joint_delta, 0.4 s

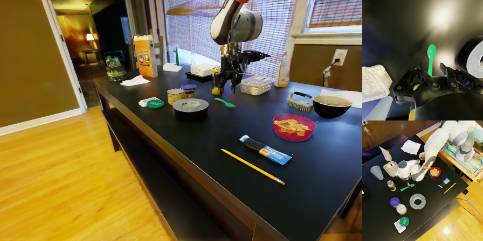R joints -1 46 -13 -95 16 141 -4, 663 -139 60, 1 1 -100, 29 96 1, 60. Camera 170 513 330, 71 -53 -45, -62 -78 -7

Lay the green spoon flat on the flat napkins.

R505546495559497481521500
